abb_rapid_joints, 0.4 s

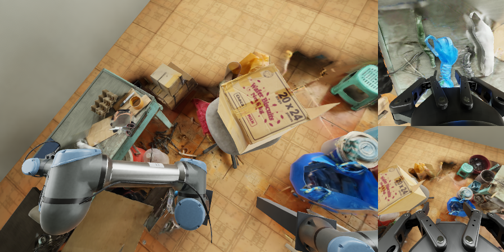R joints -73 -55 -113 -76 81 15, 379 -349 527, 47 -3 -88, -2 -100 2, 87. L joints 9 -139 -82 -48 90 33, 25 1007 32, 0 0 -100, 90 -43 0, 52. Camera 173 242 1047, 22 15 -96, 21 -97 -11
T_ROB_R: MoveAbsJ [-73.1,-54.7,-112.5,-75.8,80.8,14.8], vmax, fine, tool0;
T_ROB_R: g_MoveTo 87.4;
T_ROB_L: MoveAbsJ [8.8,-139.5,-82.5,-47.6,90.0,33.3], vmax, fine, tool0;
T_ROB_L: g_MoveTo 51.7;

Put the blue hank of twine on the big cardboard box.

T_ROB_L: MoveAbsJ [8.8,-141.1,-82.5,-46.1,90.0,33.3], vmax, fine, tool0;
T_ROB_L: g_MoveTo 52.0;
